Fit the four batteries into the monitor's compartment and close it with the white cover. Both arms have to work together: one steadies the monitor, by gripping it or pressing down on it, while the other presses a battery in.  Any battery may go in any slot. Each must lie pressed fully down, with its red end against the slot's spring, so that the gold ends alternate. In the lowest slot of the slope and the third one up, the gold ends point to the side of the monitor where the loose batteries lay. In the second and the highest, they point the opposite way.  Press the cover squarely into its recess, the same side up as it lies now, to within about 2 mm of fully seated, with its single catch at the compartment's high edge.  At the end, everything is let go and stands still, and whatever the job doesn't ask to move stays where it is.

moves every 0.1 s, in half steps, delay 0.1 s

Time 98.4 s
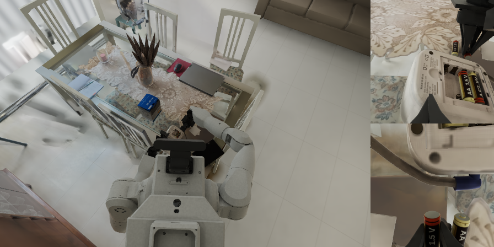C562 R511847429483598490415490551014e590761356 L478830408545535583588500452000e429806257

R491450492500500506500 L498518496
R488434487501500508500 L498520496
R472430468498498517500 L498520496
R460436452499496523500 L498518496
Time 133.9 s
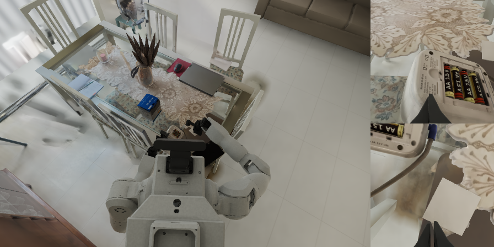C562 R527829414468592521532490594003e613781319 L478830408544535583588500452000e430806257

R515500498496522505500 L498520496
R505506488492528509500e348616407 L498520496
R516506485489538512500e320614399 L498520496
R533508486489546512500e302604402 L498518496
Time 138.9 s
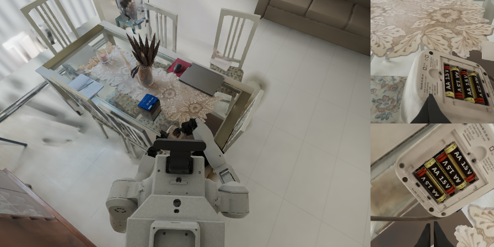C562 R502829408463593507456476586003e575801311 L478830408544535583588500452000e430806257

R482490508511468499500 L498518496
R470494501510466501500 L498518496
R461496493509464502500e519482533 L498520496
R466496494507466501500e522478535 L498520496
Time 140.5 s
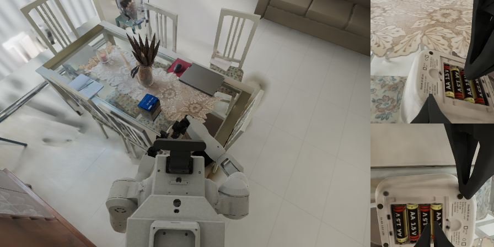C562 R489829408460592500419465547003e580793325 L478830408544535583588500452000e430806257

R499498504 L498520496
R502498504 L498518496
L497520495
L498520496
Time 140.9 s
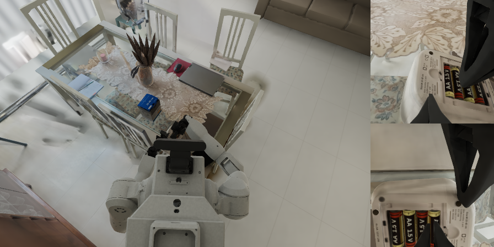C562 R487829408460592500419464546003e580792326 L478830408544535583588500452000e430806257

L498520496
L497518495
L497520495
L498520496
L498520496
L497520495
L497520495
L498520496
R496510505 L498520496
R492520509 L498520496
R496520507 L498520496
R494516500 L498520496
R494516495 L497518497
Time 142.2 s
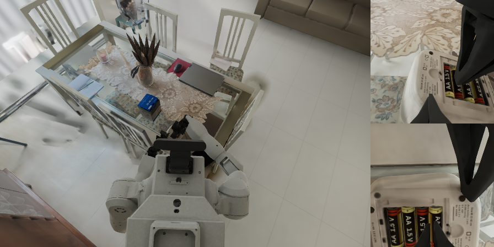C562 R488832410460592501420464548003e579792327 L478830408544535583588500452000e430806257

R492518491 L498518496
R494516492 L498518496
R495516493 L498520496
R495518493 L498520496
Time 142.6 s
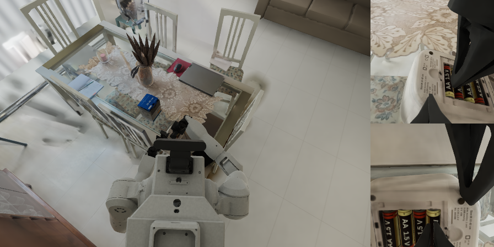C562 R487833410459591501420464548003e579793326 L478830408544535583588500452000e430806257

R495516493 L498518496
R495516493 L498520496
R495514493 L498520496
R495510493 L498520496
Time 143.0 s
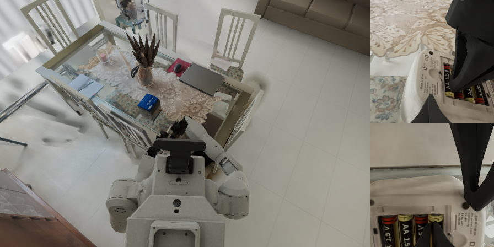C562 R486835410460591501420464547003e578793326 L478830408544535583588500452000e430806257

R495510493 L498518496
R495510493 L498518496
R497508492 L498520496
R497508492 L498520496
R497508492 L498520496
R497508492 L498518496
R497508495 L498518496
R497506495 L497520495
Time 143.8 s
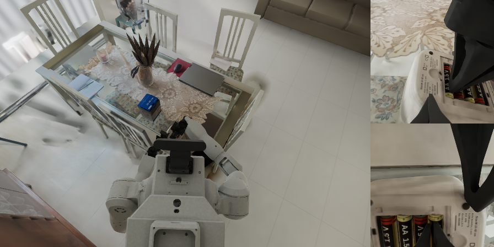C562 R486835410460592502419464547003e578793326 L478830408544535583588500452000e430806257

R497506495 L497520495
R497506495 L498520496
R497506495 L498520496
R497506495 L498518496
R497506495 L498520496
R497506495 L498520496
R497506495 L498518496
R497506495 L498518496
R504492498 L498520496
R510478501 L498520496
R518470500497508500500 L498518496
R527462502497514500500 L498520496
R539474504494524500500 L497520495
R546484508493532499500 L498518496
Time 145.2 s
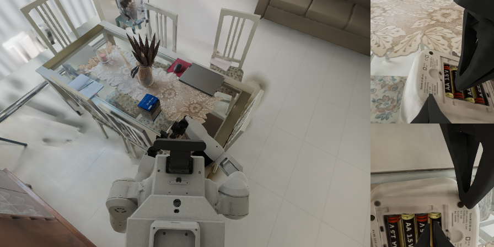C562 R489830409459591502423465554003e580793324 L478830408544535583588500452000e430806257

R549494505491536498500 L498520496
R547498504491536498500 L498520496
R546496505491536498500 L498520496
R547494507491538498500 L498520496
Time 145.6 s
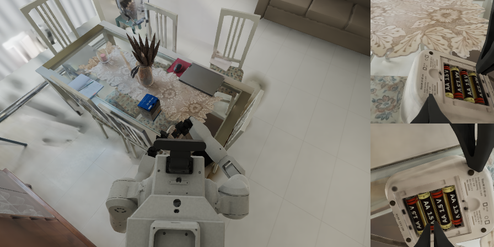C562 R496831409461592506439470573003e583795320 L478830408544535583588500452000e430806257

R546492508491538498500e525498487 L498520496
R546494505491536498500e526498488 L498520496
R550492509491536498500 L498518496
R546492508493536499500 L498518496
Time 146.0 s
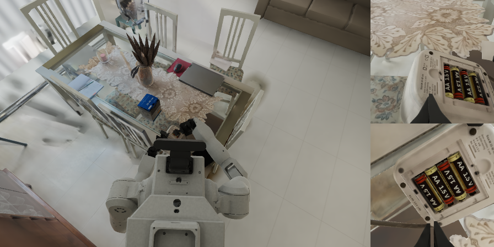C562 R503830410464593509457475587003e585795317 L478830408544535583588500452000e430806257

R544494504492536501500 L498520496
R546496503490536499500 L497520495
R546494505492538501500e520498489 L497520495
R544492507493538502500e523498488 L498520496
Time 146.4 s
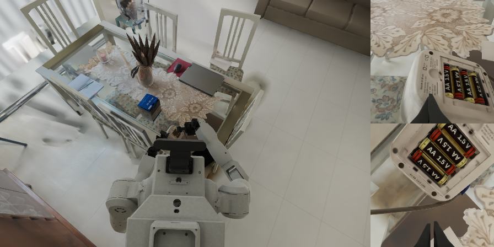C562 R511830410467594512481481596003e587797314 L478830408544535583588500452000e430806257

R545490510495536503500 L498518496
R540490511495536506500 L498518496
R537492506495536509500 L498520496
R537494503495536509500 L497520495
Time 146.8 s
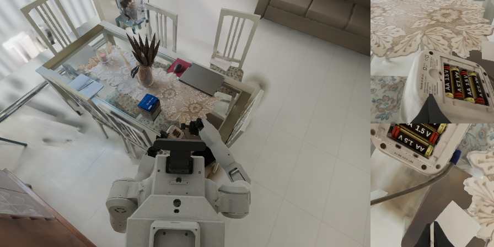C562 R519830412468593517507485599003e589797310 L478830408544535583588500452000e430806257

R538496502493536508500 L498518496
R536494502493536508500 L498520496
R537492503495536509500e471520467 L498520496
R539492504495536509500e459522465 L497518495
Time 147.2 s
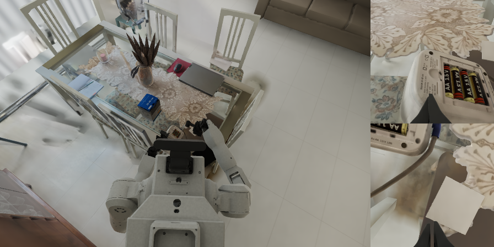C562 R528829413469592522535489593003e587800303 L478830408544535583588500452000e430806257

R533496499492538509500 L497520495
R527496497492536509500 L498520496
R533494502495536509500e449518474 L498520496
R537492509496534507500e409524474 L498518496
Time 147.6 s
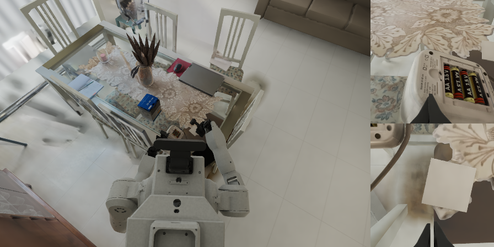C562 R536829413471592526558495581003e580804298 L478830408544535583588500452000e430806257

R516496503496522507500 L498518496
R490504499495514509500 L498518496
R496508505495512506500e432508496 L498520496
R511508512499514502500e429506499 L498520496
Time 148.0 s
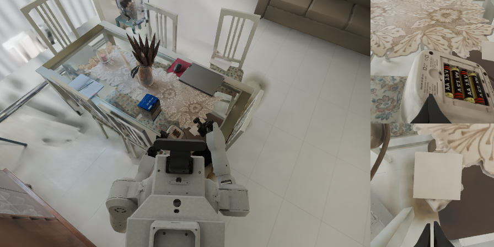C562 R538830413471592527567499574003e569806295 L478830408544535583588500452000e430806257

R495506512500506503500 L498520496
R484504510 L497520495
R494502513e448500508 L497520495
R501498514e442500505 L498518496
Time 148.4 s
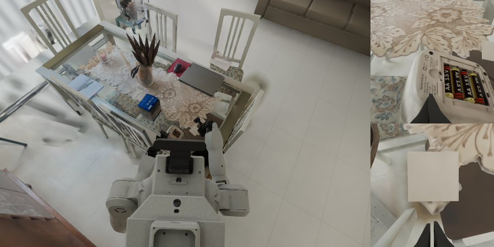C562 R538834414473592527570499572003e559807294 L478830408544535583588500452000e430806257

R491494511 L498520496
R485496505500500506500 L498520496
R500496506 L498518496
R505496504e487498502 L498518496
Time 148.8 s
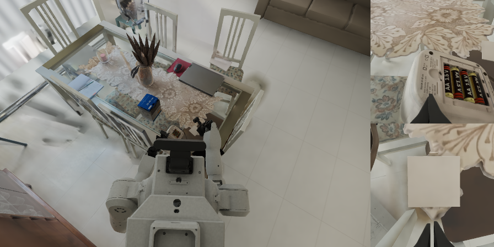C562 R536834415471592527570501571003e552807295 L478830408544535583588500452000e430806257

R508492507e489498504 L498520496
R506492505 L497520495
R503492505 L498518496
R505492504 L498518496
